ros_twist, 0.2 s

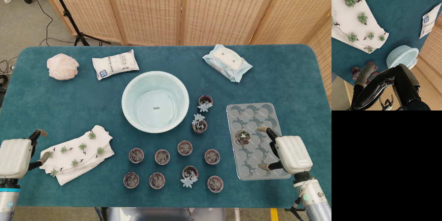R 341 -325 156, 27 63 -72, 94 -1 34, 102, tips -24 72 137, -34 160 141, -29 81 87, -42 78 75, -55 82 61. L 384 353 198, 39 -57 -72, 85 -7 52, 50, tips 31 86 122, 49 129 136, 46 76 89, 53 76 66, 69 76 56. Camera 209 -26 859, 37 0 -93, -6 -100 -2

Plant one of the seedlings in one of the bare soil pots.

right_twist: {linear: {x: 0.000, y: 0.000, z: 0.000}, angular: {x: 0.00, y: 0.00, z: 0.00}}
right_gripper: {position: 0.102}
right_thumb: {thumb_x: 0.000, thumb_y: 0.000, thumb_z: 0.000}
right_index: {index_x: 0.000, index_y: 0.000, index_z: 0.000}
right_middle: {middle_x: 0.000, middle_y: 0.000, middle_z: 0.000}
right_ring: {ring_x: 0.000, ring_y: 0.000, ring_z: 0.000}
right_little: {little_x: 0.000, little_y: 0.000, little_z: 0.000}
left_twist: {linear: {x: 0.046, y: 0.055, z: -0.097}, angular: {x: 0.25, y: 0.56, z: -0.04}}
left_gripper: {position: 0.041}
left_thumb: {thumb_x: -0.003, thumb_y: 0.008, thumb_z: -0.008}
left_index: {index_x: 0.000, index_y: -0.012, index_z: -0.002}
left_middle: {middle_x: 0.000, middle_y: 0.000, middle_z: 0.000}
left_ring: {ring_x: 0.000, ring_y: 0.000, ring_z: 0.000}
left_little: {little_x: 0.000, little_y: 0.000, little_z: 0.000}
